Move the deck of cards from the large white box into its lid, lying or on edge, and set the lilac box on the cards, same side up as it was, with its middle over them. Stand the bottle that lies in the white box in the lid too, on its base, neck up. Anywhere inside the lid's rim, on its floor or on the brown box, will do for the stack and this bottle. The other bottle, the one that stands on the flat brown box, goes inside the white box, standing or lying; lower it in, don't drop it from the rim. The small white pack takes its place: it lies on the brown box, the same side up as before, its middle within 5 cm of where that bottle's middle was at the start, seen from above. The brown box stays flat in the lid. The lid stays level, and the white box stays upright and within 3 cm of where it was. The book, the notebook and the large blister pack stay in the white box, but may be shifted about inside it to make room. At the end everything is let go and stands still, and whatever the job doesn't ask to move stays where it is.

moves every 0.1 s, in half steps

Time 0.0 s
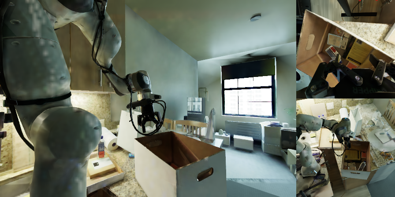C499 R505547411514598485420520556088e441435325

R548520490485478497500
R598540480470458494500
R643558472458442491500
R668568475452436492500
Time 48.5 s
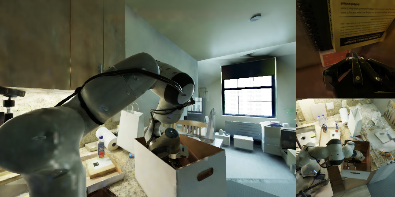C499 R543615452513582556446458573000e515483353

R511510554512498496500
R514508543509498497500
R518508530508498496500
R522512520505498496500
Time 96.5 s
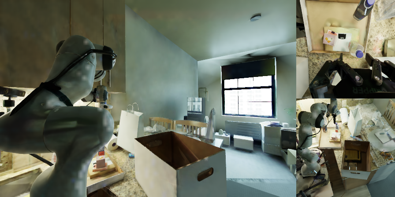C499 R405562483495600498440498580070e438453376

R493556578505502486500
R501540554502502489500
R507522536504504491500
R510508524504504491500
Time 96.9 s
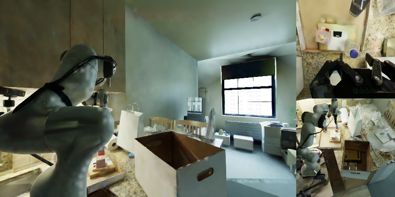C499 R403567490496600499440499580070e436459382

R509502518504504491500
R509504516502502489500
R505506511501502491500
R502510508
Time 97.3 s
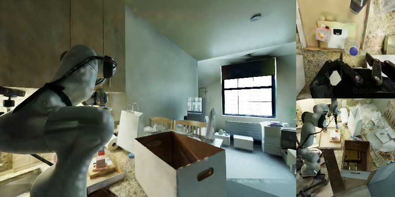C499 R404567491499600500441500580070e436460383

R500510507
R501508506
R502504504
hold
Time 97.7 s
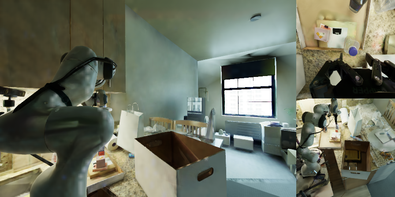C499 R404568492500600500441500581070e435461384

hold
R499496497
R499496497
R501498496
R501498496
R499498497
R499498497
R499498497
R499498497
R499498497
R499498497
R499498497
R499498497
R498518496502500501492
R498536496502500501492
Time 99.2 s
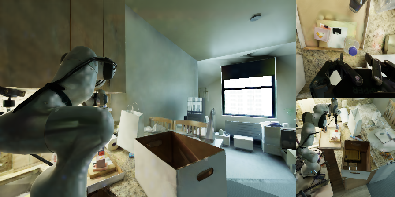C499 R404568492500600499441501581065e435461384

R498548496502500501487
R496556499502500501494
R497556505502500501489
R496554509503500499494
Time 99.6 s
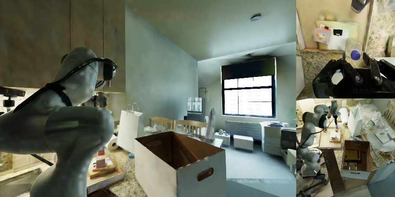C499 R404574490500600498441502580053e435462385

R498540511504500501494
R498528511
R498518511
R500512510
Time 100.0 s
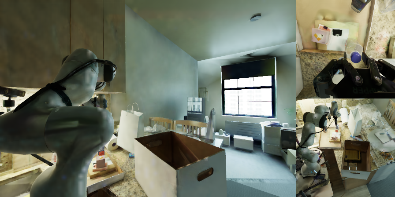C499 R404577490500600499440501580050e435463386

R500512510
R500512507
R501510506
R502508504
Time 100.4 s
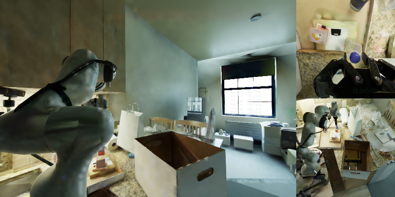C499 R404578491500600500440500580050e435464386

R502504501
hold
hold
hold
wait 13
